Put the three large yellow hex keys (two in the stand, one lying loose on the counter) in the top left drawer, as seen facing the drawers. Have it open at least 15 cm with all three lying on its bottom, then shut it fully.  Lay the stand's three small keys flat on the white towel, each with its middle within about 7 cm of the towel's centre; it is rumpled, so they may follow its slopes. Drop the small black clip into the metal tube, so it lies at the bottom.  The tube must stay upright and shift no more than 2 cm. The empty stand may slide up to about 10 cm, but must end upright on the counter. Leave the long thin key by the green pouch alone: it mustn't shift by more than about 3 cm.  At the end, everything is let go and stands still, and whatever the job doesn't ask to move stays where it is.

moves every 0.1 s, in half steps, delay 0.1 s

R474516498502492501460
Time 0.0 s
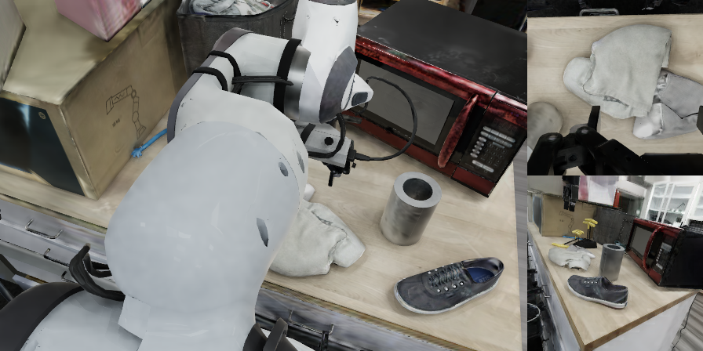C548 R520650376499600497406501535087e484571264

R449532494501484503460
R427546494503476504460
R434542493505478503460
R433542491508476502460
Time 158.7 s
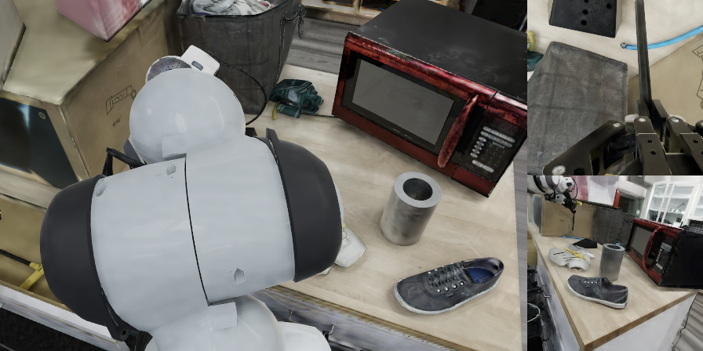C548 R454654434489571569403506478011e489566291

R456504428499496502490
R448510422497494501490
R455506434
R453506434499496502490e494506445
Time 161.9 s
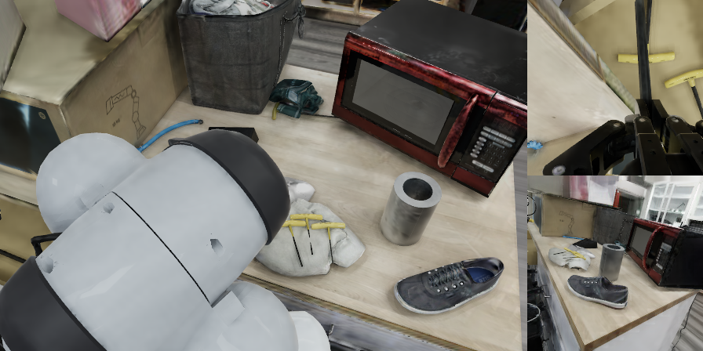C548 R406698371471588537425503434011e482567292

R437564491486474511490
R432572488486472511490
R438558493487480512490
R437564491486480511490
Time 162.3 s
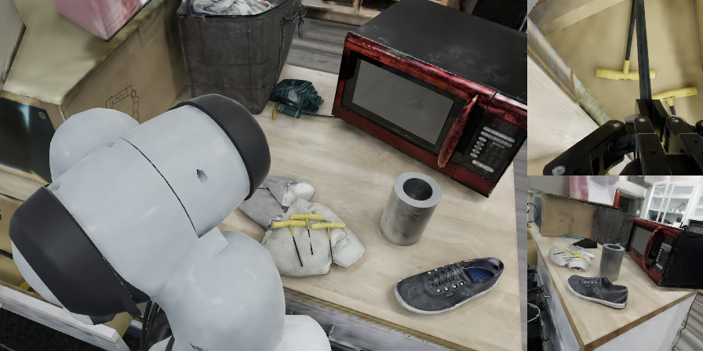C548 R401709368466590526435497424011e477569308

R437570488486478511490
R436578485486474511490
R444562492488480510490
R437566500489482508490
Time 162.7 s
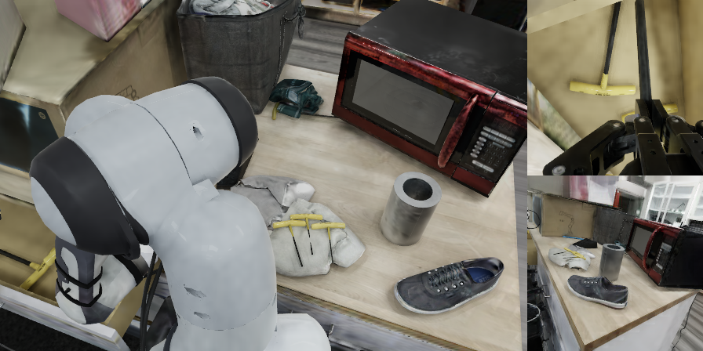C548 R397718365464592516443492419011e474574320

R431570508490482506490
R434562511493484505490
R427566521494486504490
R424570531494488499490
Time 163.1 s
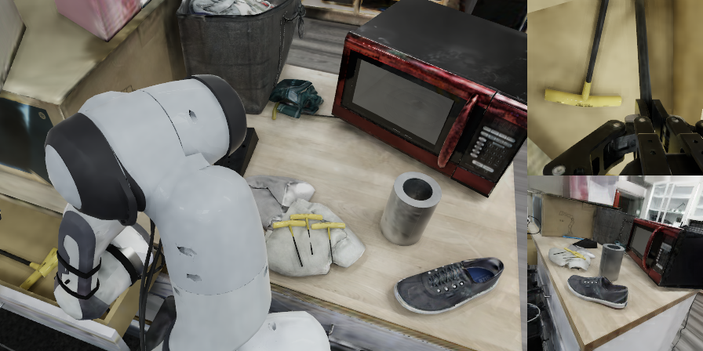C548 R390726365462592510449488415011e470580332

R440558526495492497490
R441570524496492496490
R444578526496490496490
R456568520496492496490
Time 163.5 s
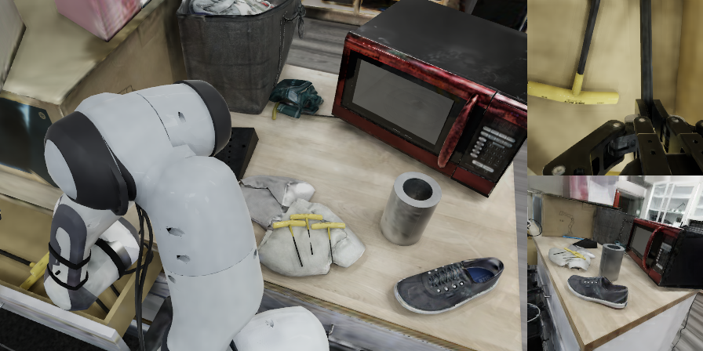C548 R382732369463593506452487413011e465586338

R461574519496492496490
R469574518496492494490
R474574516498492495490
R480560512500494496490
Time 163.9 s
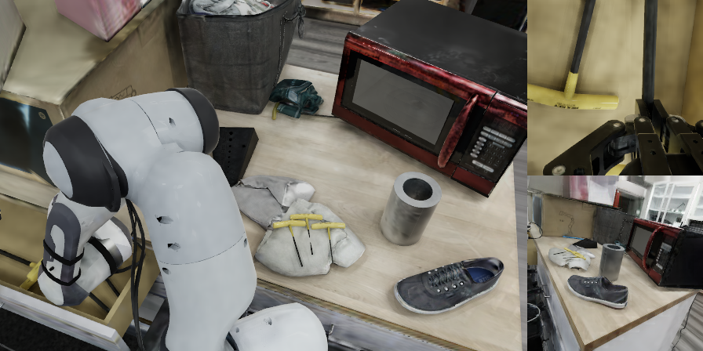C548 R377739371465594503455486412011e461593343

R485556512499494497490
R487552512500494496490
R489548512
R490544511
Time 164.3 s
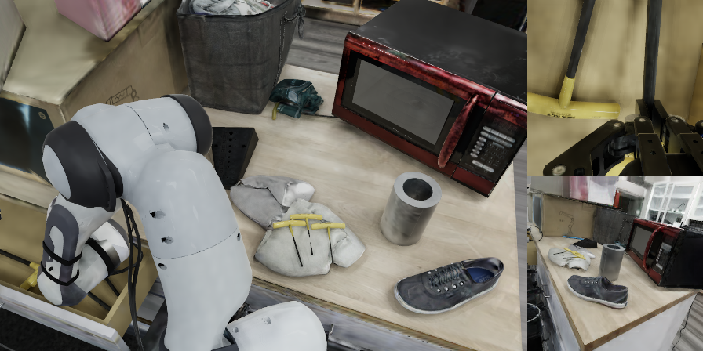C548 R375745371467594501456486411011e458597346

R488542510
R489540508501496498490
R488538510
R491534509501496498490
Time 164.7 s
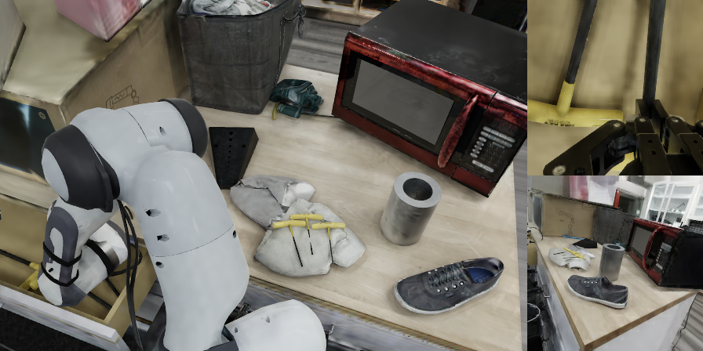C548 R375748372467595500457485411010e456600347

R493528510
R494524508
R494518508
R494516508
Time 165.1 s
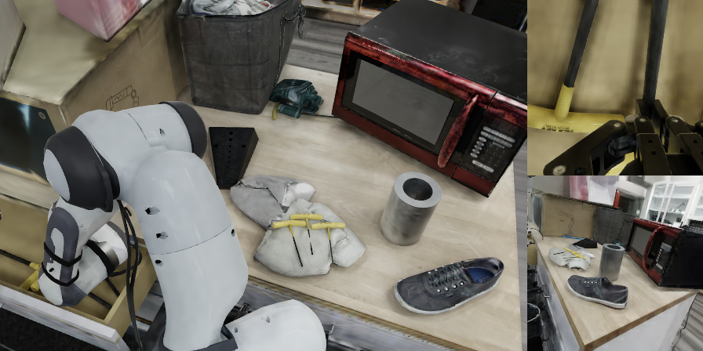C548 R374750372468595500457485411010e456601348

R496516507
R496516507
R496514504
R496510504
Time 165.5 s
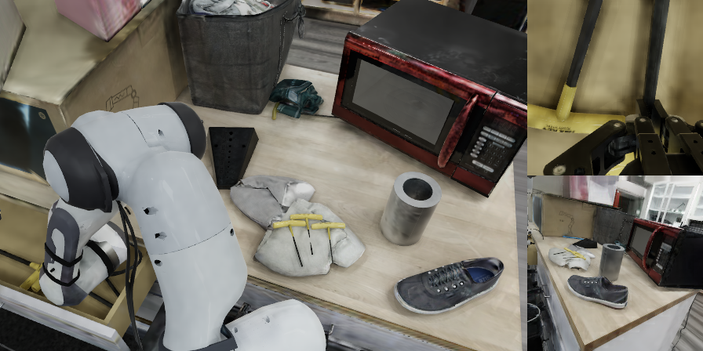C548 R374751372468595500459486410010e455602348

R496506503
R498506499
R501506498
R501506498
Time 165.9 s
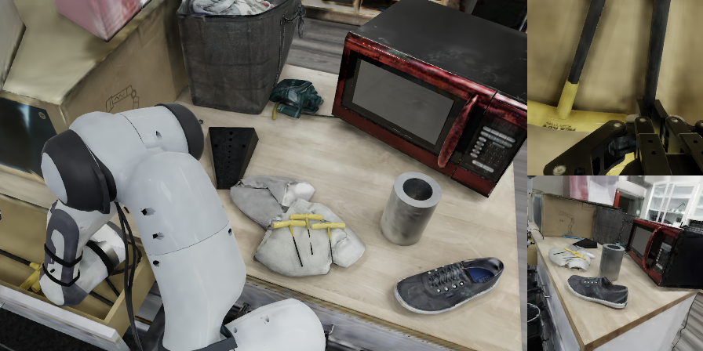C548 R374751373468595501459487410010e454602348

R501500498498502499514
R501496498498502499512
R515454492501516503512
R530412486502530505500
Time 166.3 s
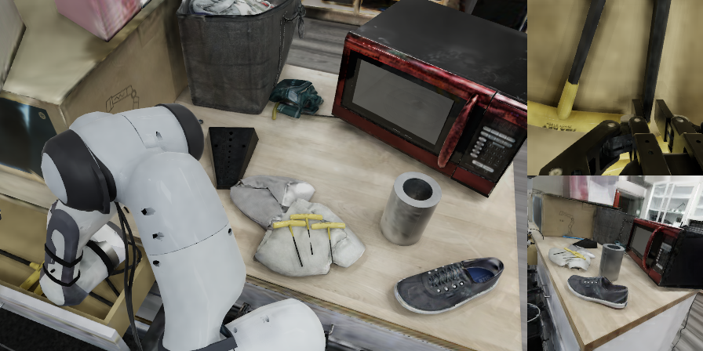C548 R373751373468595501458486410022e455601347

R545370478505542507500
R564340467508548506500
R562366466508536502500
R571360462508538502500
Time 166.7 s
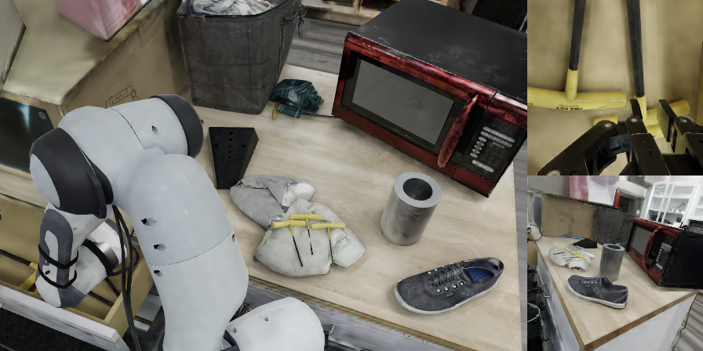C548 R375736373464593509442486420022e457592339

R576356465507542504500
R568388472505534503500
R557422475504522502500
R547456479503512499500
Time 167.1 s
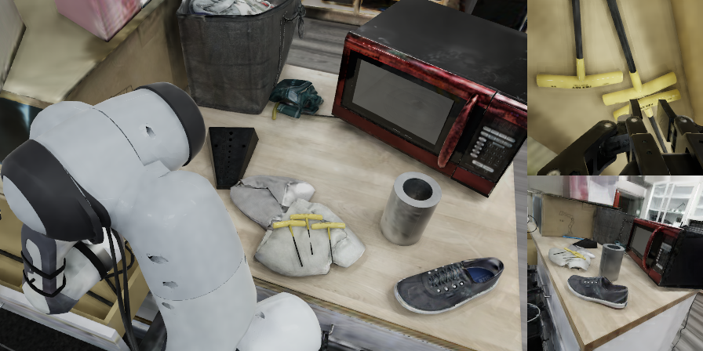C548 R380721370464592517431487429022e461580326

R539480484501508498500
R532490485499506497500
R525490486
R520488488
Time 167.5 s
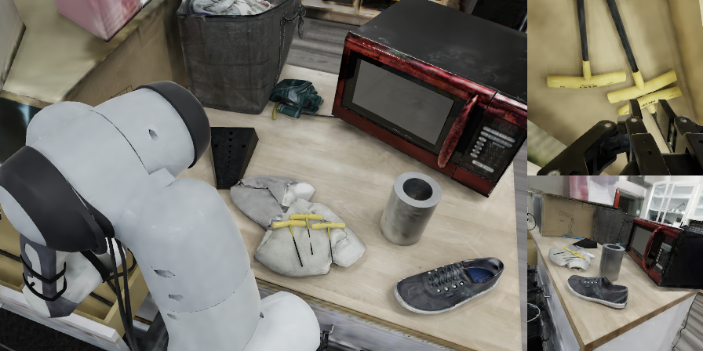C548 R383720369465592518429487431022e463577321

R513486491
R506490492
R502494496
hold
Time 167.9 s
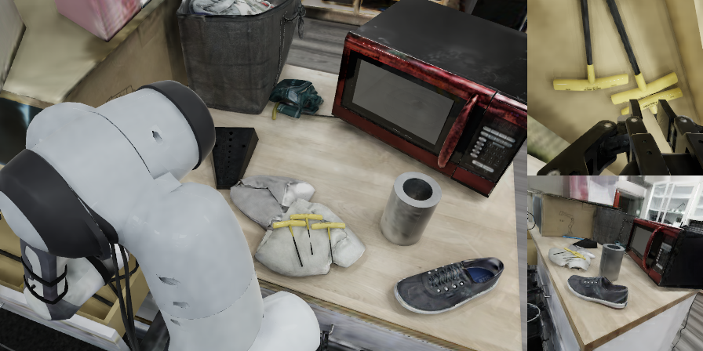C548 R385718368465592519429487431022e465576319

R497504501
R497504501
R499504502
R498504504
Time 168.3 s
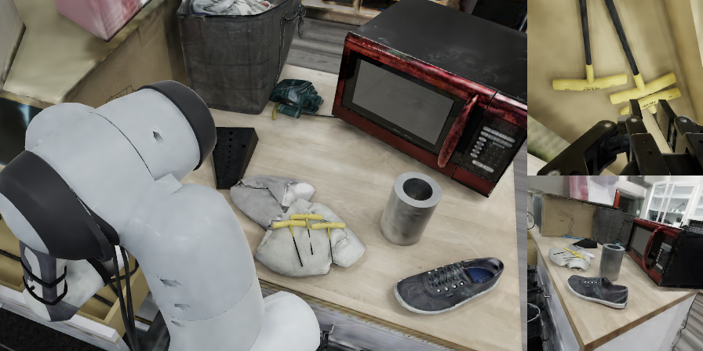C548 R385718368466592519429487431022e465576319

R498504504
R497504505
R497502505
R496502504
R496502504
R495502502
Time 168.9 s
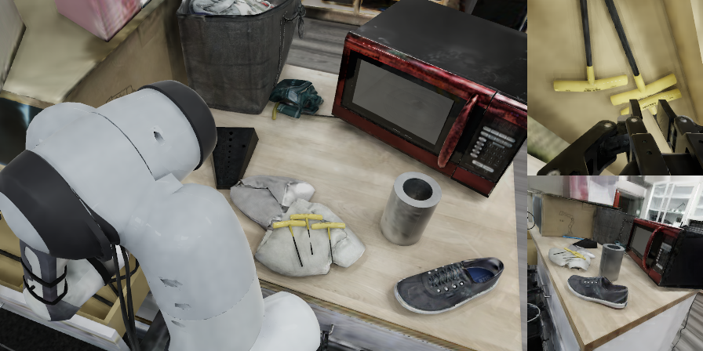C548 R385718368466592519428487431022e465576319

R495502502
R496504503
R497504501
R497504501
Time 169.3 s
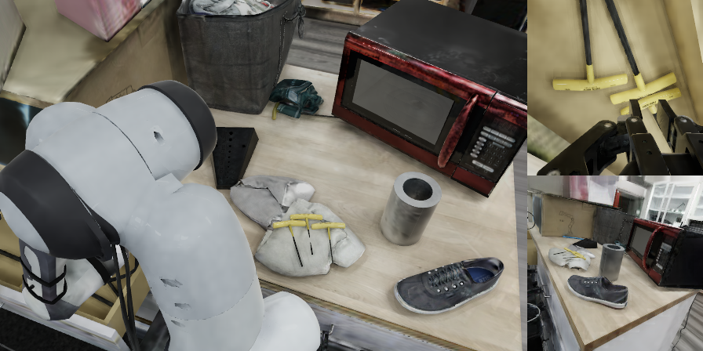C548 R385718368466592519429487431022e465576319

hold
hold
hold
hold
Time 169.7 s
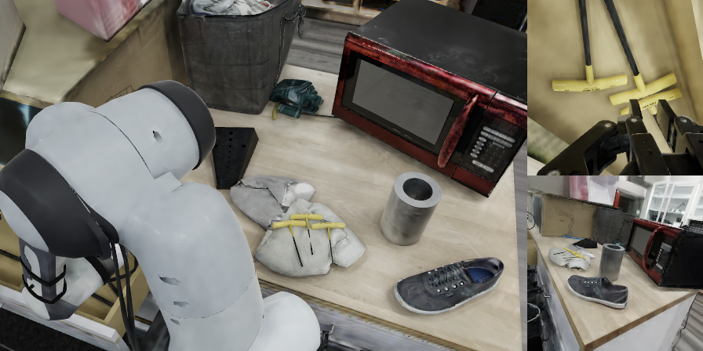C548 R385719368466592518428487431022e465576319

hold
R502500470498510504478
R501500440495520506478
R500500411494528508480
R504496421496522507490
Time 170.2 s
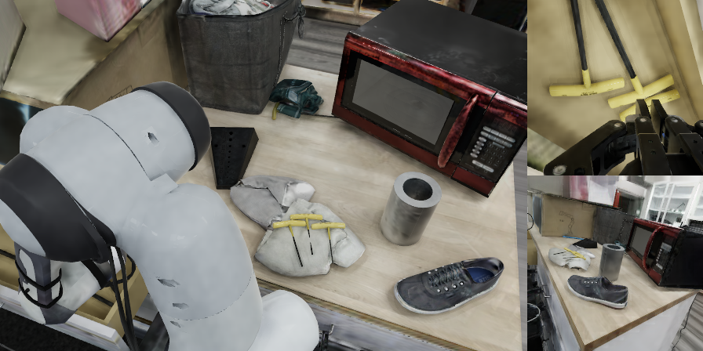C548 R383720363466592518424484437000e463576317

R510492418496524507500
R516486420495528509500
R519484413495534511500
R519482431497526510500
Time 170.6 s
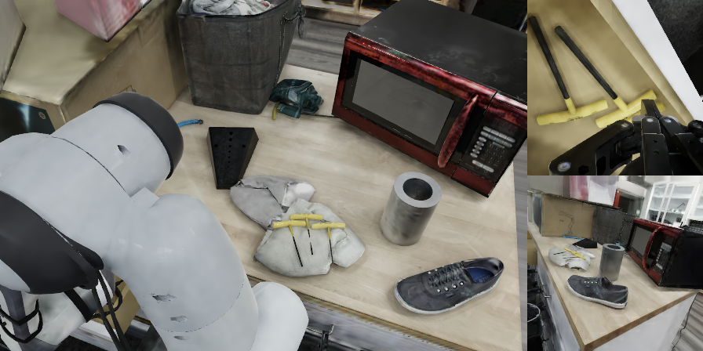C548 R382721351465592519418480447000e458576310

R519486427498530508500
R524492427500536509500
R521492437500534509500
R520504438503538508500
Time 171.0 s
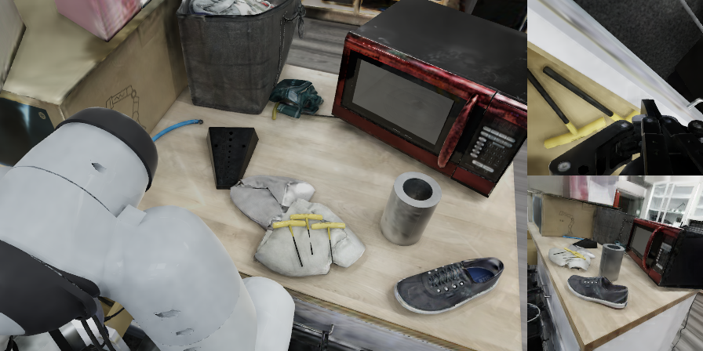C548 R383722339466591522411476461000e456576301

R523516451506544505500
R525532468512550504500
R517544480515552501500
R511556496519552498500
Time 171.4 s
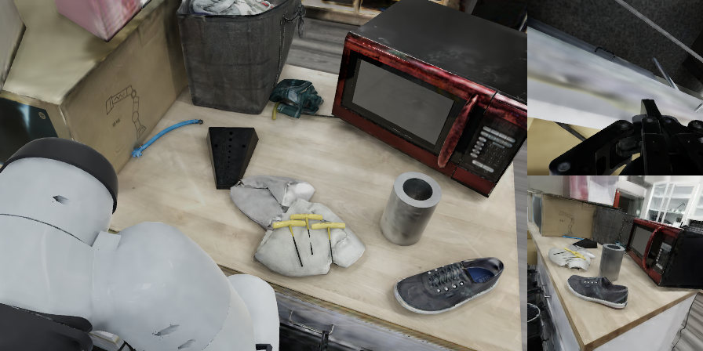C548 R387725330470591530405474483000e450579291

R508560511521550495500
R506558532521540495500
R504552549520532497500e426578438
R508534564517520497500e451556455
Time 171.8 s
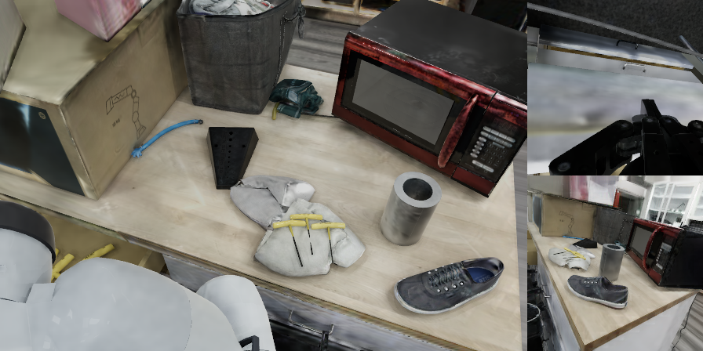C548 R388734329480589540403477503000e439587281

R512516569513512500500
R515504564509508500500
R519496564505504498500
R534492575506506496500
